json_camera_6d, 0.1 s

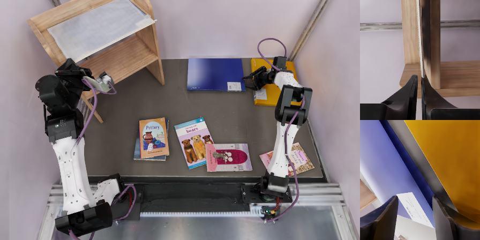R 355 -205 1157, -42 -15 90, 43 83 34, 40. L -350 -187 696, 4 -85 53, 6 53 85, 3. Camera 954, -4 -48 -87
{"right": {"position": [0.355, -0.205, 1.157], "rotation": [0.797, -0.531, 0.286, 0.434, 0.834, 0.340], "gripper": 0.040}, "left": {"position": [-0.350, -0.187, 0.696], "rotation": [0.998, 0.000, -0.068, 0.058, 0.529, 0.847], "gripper": 0.003}}

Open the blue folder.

{"right": {"position": [0.313, -0.203, 1.157], "rotation": [0.734, -0.603, 0.314, 0.432, 0.770, 0.469], "gripper": 0.040}, "left": {"position": [-0.351, -0.179, 0.709], "rotation": [0.998, 0.015, -0.057, 0.042, 0.498, 0.866], "gripper": 0.000}}
